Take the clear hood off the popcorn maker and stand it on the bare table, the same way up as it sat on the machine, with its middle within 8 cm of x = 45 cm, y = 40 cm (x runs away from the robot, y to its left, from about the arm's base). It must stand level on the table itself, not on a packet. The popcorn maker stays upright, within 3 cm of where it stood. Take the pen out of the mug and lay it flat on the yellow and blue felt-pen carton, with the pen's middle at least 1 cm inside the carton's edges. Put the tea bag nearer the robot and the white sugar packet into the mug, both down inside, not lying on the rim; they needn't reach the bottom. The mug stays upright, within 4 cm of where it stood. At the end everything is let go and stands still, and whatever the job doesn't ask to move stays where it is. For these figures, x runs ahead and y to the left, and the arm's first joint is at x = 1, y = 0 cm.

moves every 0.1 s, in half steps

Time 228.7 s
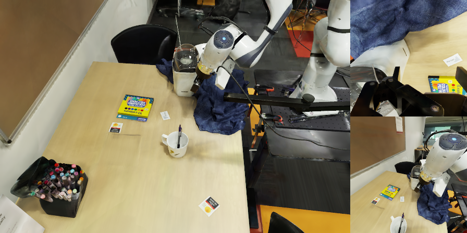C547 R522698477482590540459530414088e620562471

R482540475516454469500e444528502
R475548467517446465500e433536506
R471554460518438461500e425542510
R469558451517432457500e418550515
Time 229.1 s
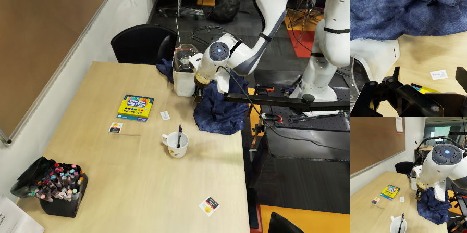C547 R522704470486590542489541409088e613566471

R467560440515428454500e415556518
R467560432512426451500e414562524
R465558425510424451500e413568528
R462552420506422452500e415574535
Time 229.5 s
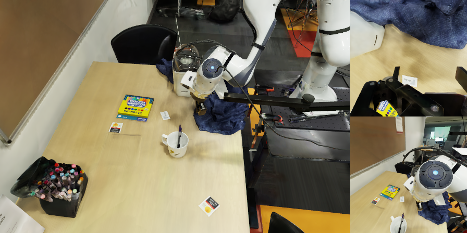C547 R520713459491590543533543416088e602573473

R459546416501422453500e418578539
R457538415497422456500e423580545
R455528415494424457500e428582548
R454516419491428461500e434584550
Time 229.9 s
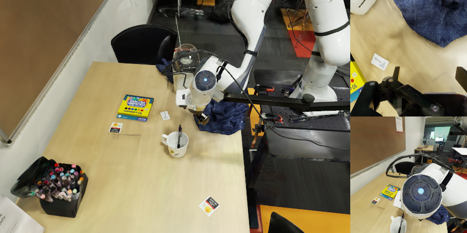C547 R517717445495592539571531437088e593582478

R451506424488432464500e440584551
R449496432485436468500e448582553
R447488441485442469500e454580552
R448482452484446473500e459578550
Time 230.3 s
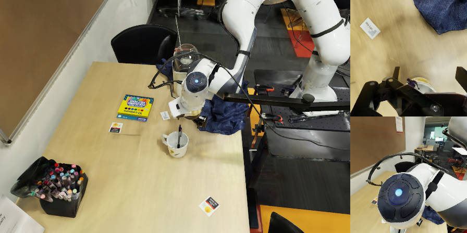C547 R512716434498595532592514463088e587591484

R448480460485452478500e466574547
R451478471484458482500e471568542
R456478479485464484500e476560537
R460480488487472486500e480552530
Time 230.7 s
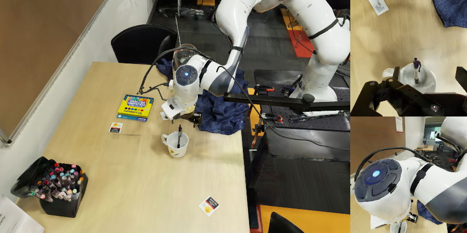C547 R506712429501597524598504482088e584599490

R467484494490478489500e484544523
R474488498494484492500e488534516
R482494500497490495500e492524508
R487496503500494498500
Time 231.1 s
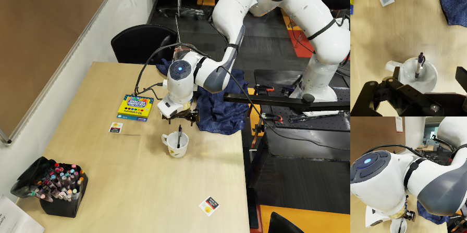C547 R504711427502598520599500489088e582603493

R491498504
R490496506
R490496508
R490496508
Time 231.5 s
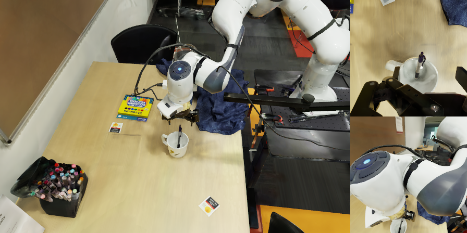C547 R504711427502598521599500490088e582603493

R490496506
R493498502
hold
hold
